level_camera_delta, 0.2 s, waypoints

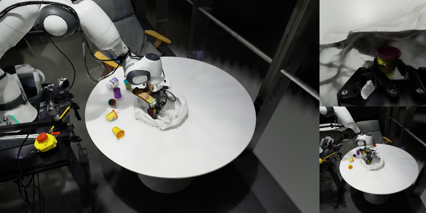R -33 869 856, 0 100 0, -73 0 68, 42. Camera 901, 0 70 71, 100 0 0

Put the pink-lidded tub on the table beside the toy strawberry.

R481431506500497500460
